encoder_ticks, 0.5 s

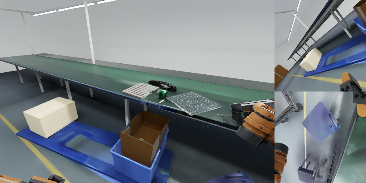R joints 137 -54 57 91 -16 -95 -132, 701 -628 14, -24 -7 -97, -37 93 3, 37, tips -96 -77 145, -96 -113 143, -72 -131 146, -37 -90 43, -19 -109 34. L joints -74 -79 -146 81 -72 -107 11, 571 502 -292, 88 28 -38, 27 -96 -7, 151, tips -94 46 167, -183 208 115, -159 232 111, -37 91 42, -18 109 35. Torso joints 250. Base. Camera 82 0 492, 92 1 -40, 1 -100 -1
3604,1431,2696,3078,1863,968,542,37,-96,-77,145,-96,-113,143,-72,-131,146,-37,-90,43,-19,-109,34,1201,1151,387,2974,1224,833,2170,151,-94,46,167,-183,208,115,-159,232,111,-37,91,42,-18,109,35,250,0,0,2048

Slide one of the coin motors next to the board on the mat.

3618,1423,2687,3058,1863,973,544,37,-96,-78,145,-96,-113,143,-72,-132,146,-37,-90,43,-19,-109,34,1201,1151,387,2974,1224,833,2170,151,-94,46,167,-183,207,115,-159,231,111,-37,91,42,-19,109,34,250,0,0,2046
